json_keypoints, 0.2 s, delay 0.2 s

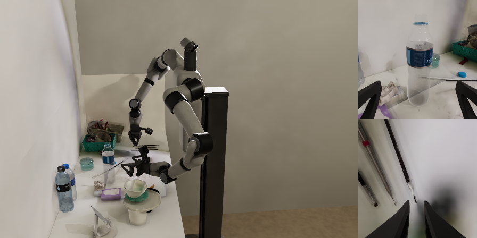R 311 -344 54, 0 -1 -100, 25 97 -1, 17. L 344 97 154, 81 -58 3, -58 -81 0, 89. Base. Camera 285 1640 935, -11 -93 -34, -99 12 0
{"right": {"points": [311.0, -342.5, 173.9, 306.2, -361.7, 54.1, 315.6, -325.8, 53.7]}, "left": {"points": [246.6, 166.3, 150.1, 312.7, 52.4, 154.0, 375.8, 141.0, 153.9]}, "base": [0.0, 0.0, 0.000]}

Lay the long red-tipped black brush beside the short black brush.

{"right": {"points": [337.1, -304.5, 180.0, 325.3, -319.1, 59.9, 352.4, -292.5, 60.0]}, "left": {"points": [246.7, 166.3, 150.0, 312.5, 51.9, 153.9, 376.3, 141.5, 153.8]}}
